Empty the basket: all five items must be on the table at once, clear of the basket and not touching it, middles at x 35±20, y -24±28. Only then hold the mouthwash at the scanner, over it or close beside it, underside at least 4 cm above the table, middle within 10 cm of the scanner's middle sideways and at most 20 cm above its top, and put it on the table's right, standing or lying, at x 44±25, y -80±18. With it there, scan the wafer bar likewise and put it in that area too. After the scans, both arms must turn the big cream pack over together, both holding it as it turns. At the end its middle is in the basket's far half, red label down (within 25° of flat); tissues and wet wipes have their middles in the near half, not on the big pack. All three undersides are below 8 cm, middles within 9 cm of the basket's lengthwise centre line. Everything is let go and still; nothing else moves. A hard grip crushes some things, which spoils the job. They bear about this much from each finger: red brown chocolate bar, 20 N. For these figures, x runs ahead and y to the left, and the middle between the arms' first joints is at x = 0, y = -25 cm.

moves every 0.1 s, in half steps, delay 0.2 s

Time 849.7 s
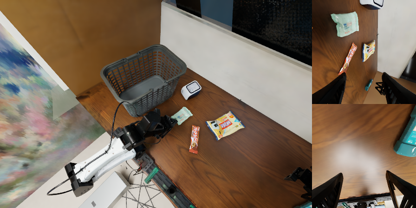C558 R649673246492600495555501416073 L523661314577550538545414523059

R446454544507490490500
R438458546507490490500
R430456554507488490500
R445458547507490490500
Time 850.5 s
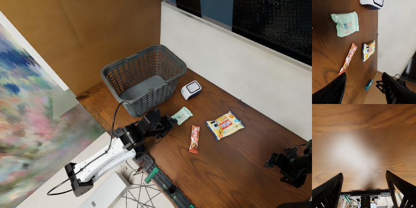C558 R630671260492599492569500427073 L523661314577550538545414523059

R446464544513490490500
R438468546513490490500
R428468550513486490500
R441466543513490490500
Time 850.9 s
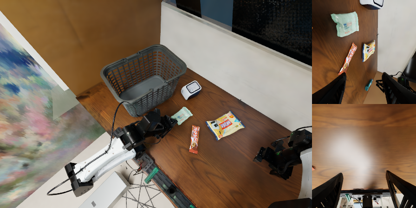C558 R620670267494599492575500434073 L523661314577550538545414523059

R443468541516490490500
R437472544516490490500
R427472548516488490500
R440470541514490492500
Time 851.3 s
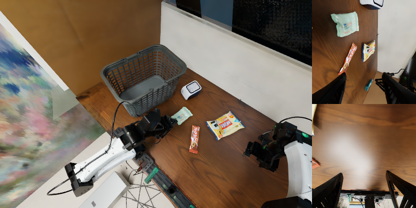C558 R611670273496600493581499441073 L523661314577550538545414523059

R443472539514492492500
R438474543517490492500
R428476547517488492500
R440472536516490493500
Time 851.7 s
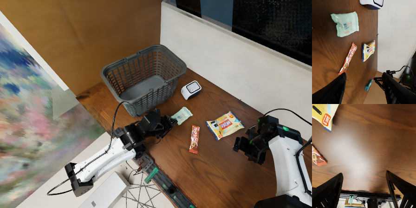C558 R601671280499600495586499449073 L523661314577550538545414523059

R441476534516492493500
R439480540519492493500
R429482544519490493500
R440478533517492495500
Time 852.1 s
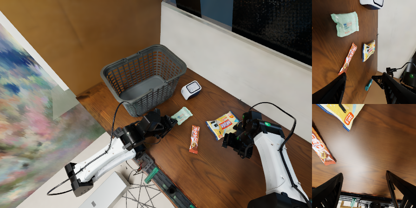C558 R591673286501600499590499457073 L523661314577550538545414523059

R443484533516494496500
R439492537516494496500
R430498543517492495500
R441498532513494496500
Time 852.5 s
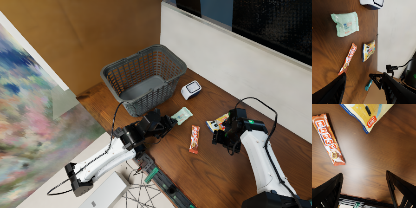C558 R581674292502600504593499463073 L523661314577550538545414523059

R444510529509494497500
R444520534509496497500
R436534540509494497500
R444530526504496499500
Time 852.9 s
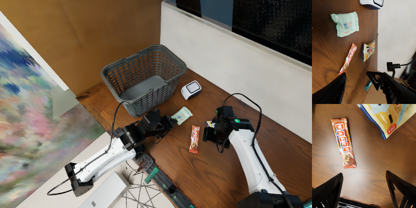C558 R571676298504599510595500470073 L523661314577550538545414523059

R452538522504498499500
R457542525507500499500
R457546525507498499500
R464536515
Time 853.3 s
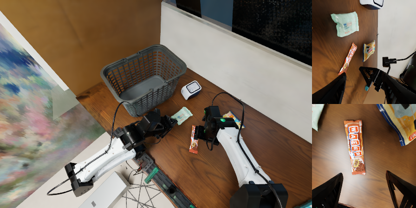C558 R563682303504599514597500474073 L523661314577550538545414523059

R479532510
R490528510
R493530507
R493528504
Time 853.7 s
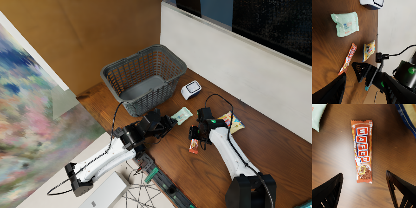C558 R560689305504599515597500476073 L523661314577550538545414523059

R493522504
R493516504
R493514504
R493514504
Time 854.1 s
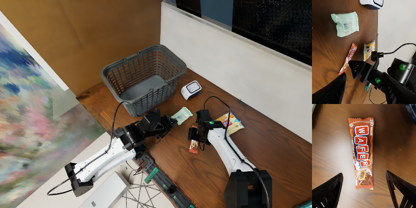C558 R560694305504599514597500476073 L523661314577550538545414523059

R493516504
R493512504
R493506504
R491500506
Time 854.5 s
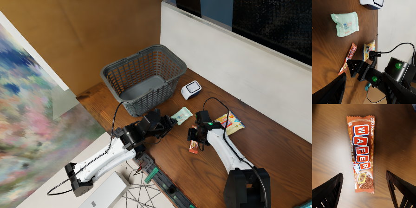C558 R560696305504599514597500476073 L523661314577550538545414523059

R493498507
R493498507
R493498504
R494498503
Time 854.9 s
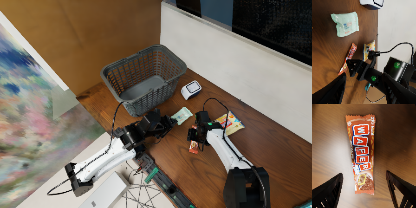C558 R560697306504599514597500475073 L523661314577550538545414523059

hold
hold
hold
R504518507
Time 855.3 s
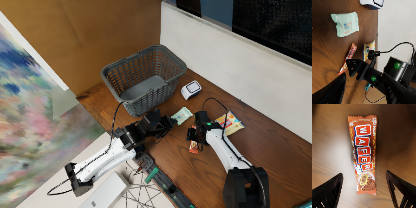C558 R559697306504599515597500474073 L523661314577550538545414523059

R505534514500496500500
R507542507
R507538502
R506524500
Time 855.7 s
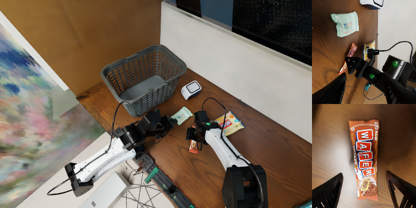C558 R559701308504599516597500474073 L523661314577550538545414523059

R504516501
R504510499497496500495
R504508496497496500495
R503504497497496500495
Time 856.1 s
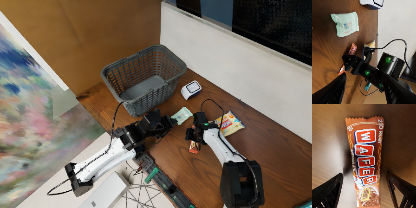C558 R559704308504599516597500474071 L523661314577550538545414523059

R504504496497496500495
R504504496497496500495
R504504496497496500495
R503504497497496500495
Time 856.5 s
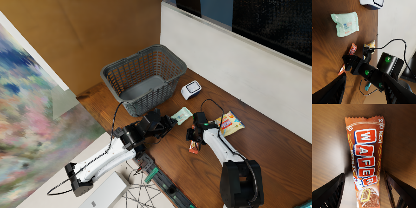C558 R559704309504599516597500475065 L523661314577550538545414523059

R503504497499498501495
R503504497500500500495
R503504497500500500495
R503504497499500501495
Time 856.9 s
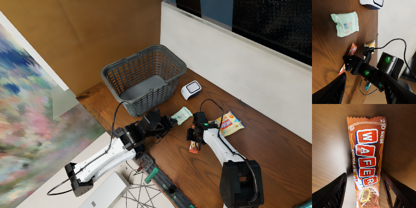C558 R559704309504599516597500477058 L523661314577550538545414523059

R503504497497500500495
R503504497500502500495
R503504497500502500495
R504504496499502501495
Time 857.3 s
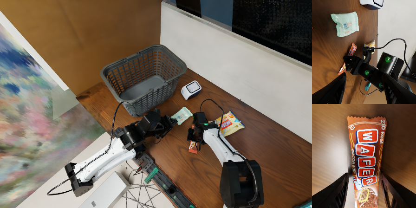C558 R559704309504599516597500477052 L523661314577550538545414523059

R503504497497502500495
R501504496497502500495
R500504497500502500495
R500504497500500500495
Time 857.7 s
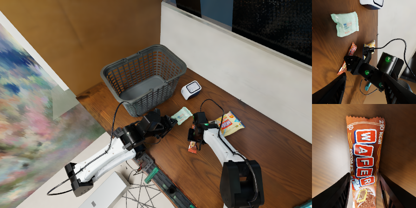C558 R559704309504599516597500477045 L523661314577550538545414523059

R501504496
R501504496
R501504496
R501504496497502500495
